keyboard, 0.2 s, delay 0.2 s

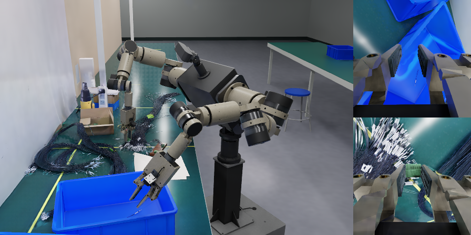R -277 778 1793, -7 99 8, -59 2 -81, 24. L -129 641 964, -58 82 -2, -72 -50 49, 26. Base. Head -21 66. Camera 859, 0 34 94, 100 0 0

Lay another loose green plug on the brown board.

R> d48 f4 s12 k1 q6 l2 x24
